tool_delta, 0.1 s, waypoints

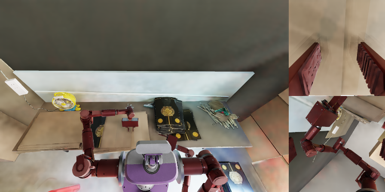R 157 1057 339, -93 2 37, -31 46 -83, 92. L -112 1161 472, 0 96 -29, 100 0 2, 40. Camera 1224, 2 78 63, 100 -3 0

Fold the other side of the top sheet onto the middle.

R500500500500500500500 L501500502500500500499
